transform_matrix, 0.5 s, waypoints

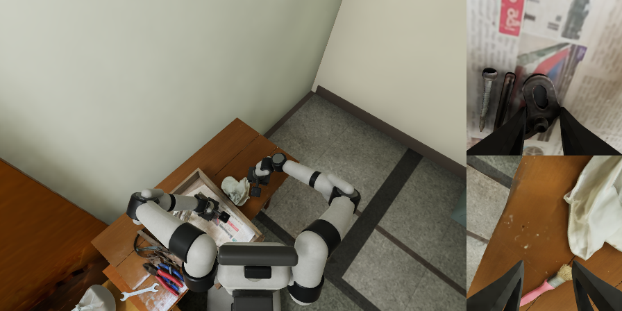R 418 -48 134, 0 0 -100, 19 98 0, 43. L 289 185 21, -2 -1 -100, -89 46 1, 30. Camera -95 44 1244, 51 2 -86, 2 -100 -1
right matrix: -0.983 0.185 0.002 0.418 0.185 0.983 0.004 -0.048 -0.001 0.004 -1.000 0.134; gripper: 0.043
left matrix: -0.464 -0.886 -0.018 0.289 -0.886 0.464 -0.006 0.185 0.014 0.014 -1.000 0.021; gripper: 0.030

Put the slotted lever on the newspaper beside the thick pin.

right matrix: -0.999 -0.027 0.017 0.363 -0.027 0.999 0.042 -0.004 -0.018 0.041 -0.999 0.132; gripper: 0.044
left matrix: -0.470 -0.882 -0.007 0.291 -0.882 0.470 -0.006 0.186 0.009 0.003 -1.000 0.045; gripper: 0.046
